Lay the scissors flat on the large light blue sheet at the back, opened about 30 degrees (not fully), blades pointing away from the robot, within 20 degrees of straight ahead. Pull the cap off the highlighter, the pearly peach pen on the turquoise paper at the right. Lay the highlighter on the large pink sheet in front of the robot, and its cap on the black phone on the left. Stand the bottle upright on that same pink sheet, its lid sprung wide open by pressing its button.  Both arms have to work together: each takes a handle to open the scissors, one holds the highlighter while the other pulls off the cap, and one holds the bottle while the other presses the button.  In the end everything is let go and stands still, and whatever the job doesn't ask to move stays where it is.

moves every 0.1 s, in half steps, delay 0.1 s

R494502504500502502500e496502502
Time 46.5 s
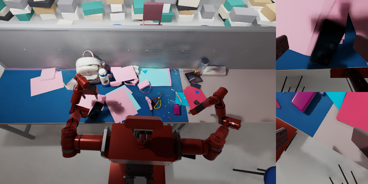C560 R610768367498598522584490554094e648746336 L404777396500600503600500497094e385753358

R479506519502506504500e484508509 L502496502
R460516536502514508500e469518517 L502496502
R438524551503520512500e451526522
R423534560503524514500e437534525
R411542566503528514500e425540523
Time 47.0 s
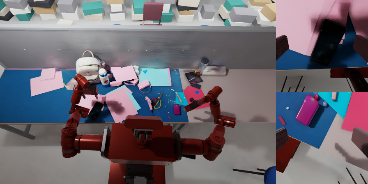C560 R600773375494597524590495543094e641751339 L404777396500600503600500497094e385753358

R405546566503532512500e415542520
R401550563505532512500e407542514
R397552557504532510500e402542507
R400552549504530506500e398538503
R404548540506528504500e402534495
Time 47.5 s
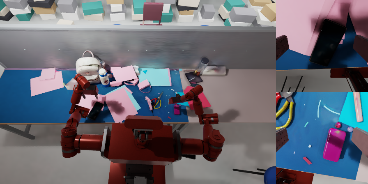C560 R578785390492595529599504516094e620761342 L404777396500600503600500497094e385753358

R411542532506526504500e409528490
R423534524506520502500e419522488
R437526515506516500500e433516487
R452518510504512500500e449510488
R472508507504506500500e470506493
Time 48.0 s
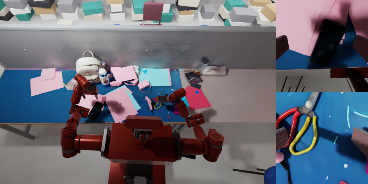C560 R556796397497594535600505494094e598768339 L404777396500600503600500497094e385753358

R488500503e490502498
R496498502
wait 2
R500496502
R500496502
hold
R500508502510502500460
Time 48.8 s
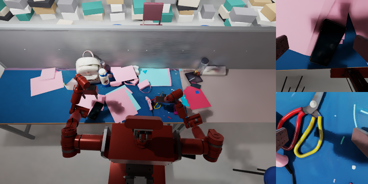C560 R554797398498593536600505492094e595769338 L404777396500600503600500497094e385753358

R498518502518502499460
R500526500520502497460
R500524500522502497464
R500524500522502499476
R500524500522502499491
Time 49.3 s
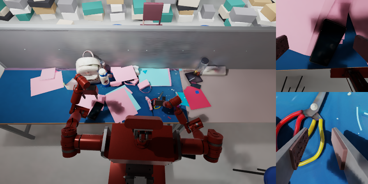C560 R553801399500587549599505491033e597775331 L404777396500600503600500497094e385753358

R502524500518502497500
R502522498514500497500
R500522498506500500500
R502524500
R502514500
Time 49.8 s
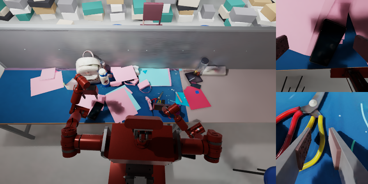C560 R553807399501579561599506491024e601780321 L404777396500600503600500497094e385753358

R500504500
hold
R500500500500500500475
R502500500500500500475
R500500500500500500490
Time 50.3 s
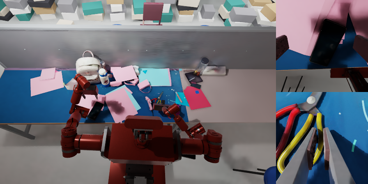C560 R553809399501579561599506490008e602780321 L404777396500600503600500497094e385753358

R500498500500500500493
R500498500500500500493
R500500500500500500493
R502490504
R506482508
R509478512
R511478514
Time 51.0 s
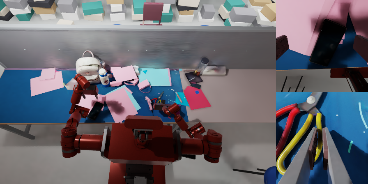C560 R554807399502580561599505490007e602780322 L404777396500600503600500497094e385753358

R511478514
R513480513
R511480516
R511482516
R506488510
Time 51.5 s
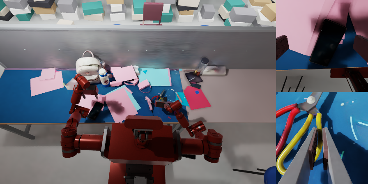C560 R557802403502579561599505490007e603778326 L404777396500600503600500497094e385753358

R502496502
hold
hold
R502496504e498498504
R503488512498494498493e497494512
R501478524496488496493e493486522
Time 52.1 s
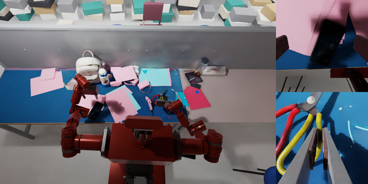C560 R558800404502580561600505491007e603776327 L404777396500600503600500497094e385753358

R500466534496484496493e490478535
R496454540494478496493e488472543
R492444544494472498493e484466547
R488434545494468500493e484460549
R484426541496464502493e484456551
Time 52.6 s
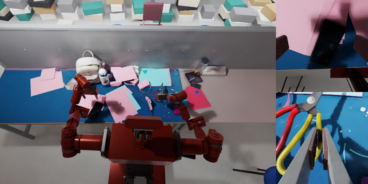C560 R557790414492583555599501512007e600770337 L404777396500600503600500497094e385753358

R476418537500462504493e484454549
R473418529502462506493e486454545
R473418523504462506493e486454541
R473422519504464506493e488458535
R475432513506468508493e489462529
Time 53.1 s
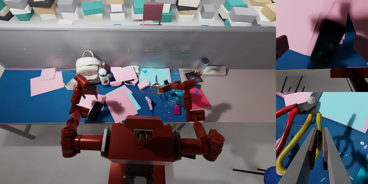C560 R551770422471582549589504546007e597759348 L404777396500600503600500497094e385753358

R480448507506476506493e493474518
R488468503504486504493e495484512
R496488500e498494504
hold
hold
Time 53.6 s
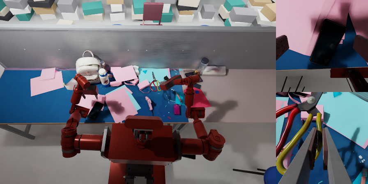C560 R548761423461579547581505559007e595754352 L404777396500600503600500497094e385753358

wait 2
L506502504e500500500
L525502517506496496500e504500502
L550504534512492491500e510502504
L574506547515492487500e516500505
L599504558517490481500e522500507
L621500562519488477500e526500509
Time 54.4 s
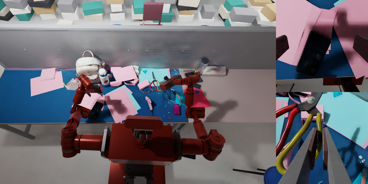C560 R548761423461579547581505559007e595754352 L416778404508599513600492502094e387753359

L641494562521488473500e531500511
L657488557521488469500e532500509
L668482548520488463500e534500508
L676474536518490461500e534500508
L677466522514494459500e536498508
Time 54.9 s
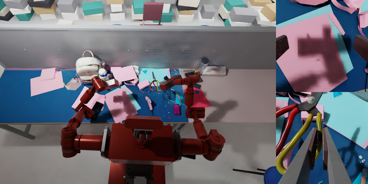C560 R548761423461579547581505559007e595754352 L452775418529590531594466510094e395753361

L674460506510496457500e536496508
L668456492506498458500e534498506
L657454479504502460500e532496507
L639454470502504462500e528498505
L616458465499506468500e526498503
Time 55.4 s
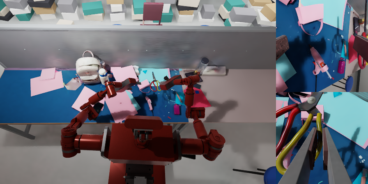C560 R548761423461579547581505559007e595754352 L500764418562568539571430509094e404752363

L595464466497506474500e522498503
L569474471499504480500e516498501
L537484482499502488500e508500500
L512494493e504500500
hold
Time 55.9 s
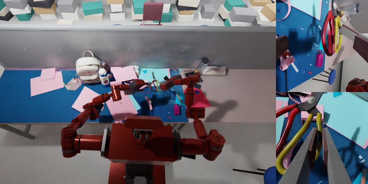C560 R548761423461579547581505559007e595754352 L519757411574556536557418508094e409752363

hold
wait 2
L508506506500500500460
L516512509500500500460
L518514509500502500460
L518514509500502500471e529518487
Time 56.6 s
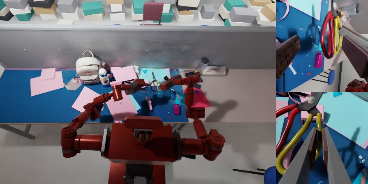C560 R548761423461579547581505559007e595754352 L521758413575556536557418508054e411752363

L518512509500500500483e533520482
L520514507500500500494
L520514507
L518514509
L510506506500500500467
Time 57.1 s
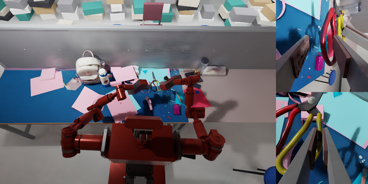C560 R548761423461579547581505559007e595754352 L526762415575556536557418507033e416754361

L504502500500500500467
L502500500500500500482
L500500500498500498490
L500500500500500498490
L500500500500500500490
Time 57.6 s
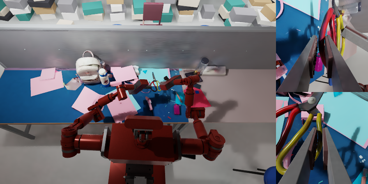C560 R548761423461579547580505559007e595754352 L527762415575556536557418507010e417754361

L492500504500512500490
L482500509500524500490
L478500511500530500490
L481498513500530500490
L483498513500528500490e489464521
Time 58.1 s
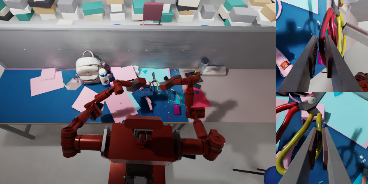C560 R548761423460579546580506559007e595754352 L524763417580555522557418497010e412748365

L483498515498528498490
L483498515498528498490
L485496517498528500490
L487498517500528500490
L487496517500528498490
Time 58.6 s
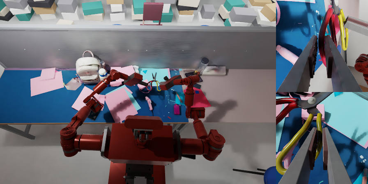C560 R548761423460579546580506559007e595754352 L520763420583555499554418481010e413737371

L492496510498516500490
L500494502
hold
L500500502500500498530
L500500502500500498530
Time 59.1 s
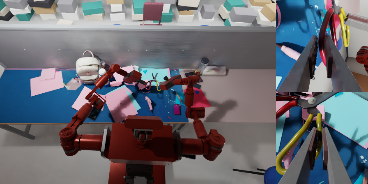C560 R547761423460579546580506559007e595754352 L518763422583556491553418476014e418729373

L500500500500500500520
hold
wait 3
L492492500500500500505
L486486503500500500505
L482484503
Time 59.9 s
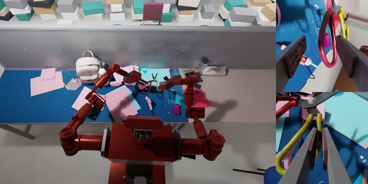C560 R547761423460579546580506559007e595754352 L517762422583556491552418476043e418729373

L482482501
L482482503
L482482503
L482482503
L482482503
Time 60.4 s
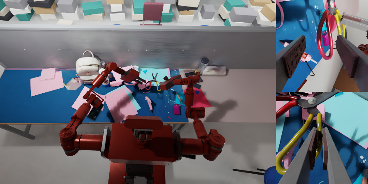C560 R547761423460579546580506559007e595754352 L513758422583556491552418476043e414728374

L488490501
L496496500
hold
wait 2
R500502506e500496502
R501508522e500496504
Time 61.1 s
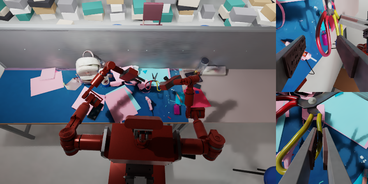C560 R547761423460579546580506559007e595754352 L511756423583556491552418476043e413727374

R504518542498502502493e504494504
R509528560498504504493e506492506
R517538571500504504493e510492506
R524548579500506504493e510492506
R532560583500508504493e512490507
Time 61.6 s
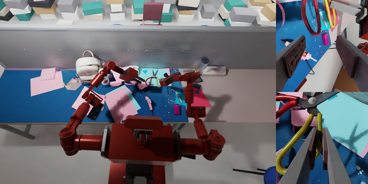C560 R550768437460578547582508557007e597752353 L511756423583556491552418476043e413727374

R538568582500508502493e512488507
R546576576500510500493e512488507
R551578568500510498493e512488507
R553578556500510496493e510490506
R550572544500510496493e510492504
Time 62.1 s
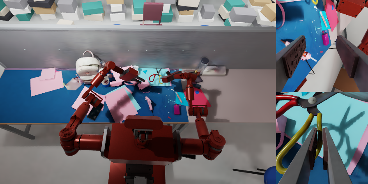C560 R561788457464578550586508550007e600749355 L511756423583556491552418476043e413727374

R543562530500508498493e508494504
R535546520500506498493e508496502
R521528511e504498502
R508508506e502500500
hold
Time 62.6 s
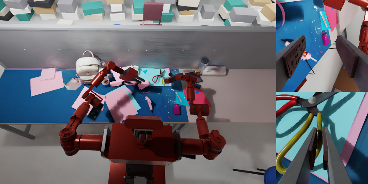C560 R570801463468580551589506546007e601748356 L511756423583556491552418476043e413727374

hold
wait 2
R500508500 L498504490510510502500
R500514502502502500493 L493510480520522503500
R502516502 L493510476522526505500
R502520502 L493510476522526505500
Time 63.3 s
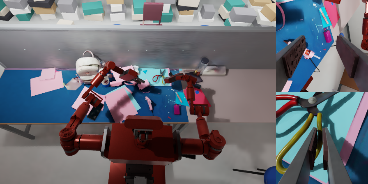C560 R571802464468579553589506545007e601748356 L510756420581557488550421464043e413727374

R502518504 L493510476524528503500
R502516504 L491510476522528503500
R500516502 L493508476522526505500
R500516502 L493508476522526505500
R500510502 L493510476522526505500
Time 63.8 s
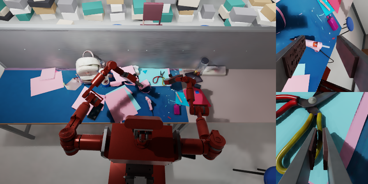C560 R571807464469579553589505545007e601748356 L508759414575564481540434437043e414725375

L491510478522526505500
R500500500500502500523 L491508476524526503500
R500500500500502500523 L493508476524526503500e506510498
R500500500500500500514 L491508476522528505500e508508498
L491510476522528505500
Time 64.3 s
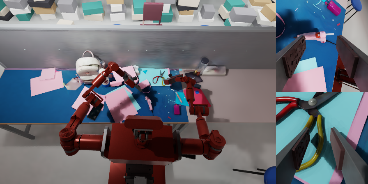C560 R571807465469579553590506544029e601748356 L505762407566571478524452416043e414725374

R500492500500500500506 L493506476524526505500
R500488498500500500506e490502498 L491506476522524505500
R500492500e488502497 L493504486512514501500
R498492500 L495502488512514501500
R500490500 L495502484516518503500
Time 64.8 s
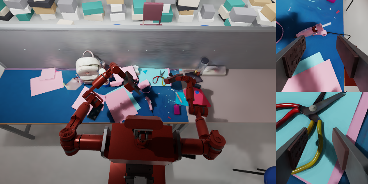C560 R571804465468578554590506544035e600748356 L504762402560577478507468405044e414726374

R500490500 L495502484514516503500
R500490500 L493498488512516503500
R500490500 L495494488514516503500e510504498
R500492500 L498494490512514501500e510506498
R500494500 L498494490510512502500
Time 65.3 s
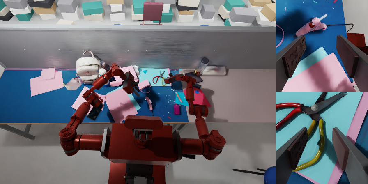C560 R571803464468578553589506544035e599748356 L503762399554582480493481402044e414726374

R500488500 L495490488516518503500
R500484500 L493486484522524503500
R502484500 L493484482522526503500
R502484500 L493484482522526505500
R500490500 L496490490514516503500
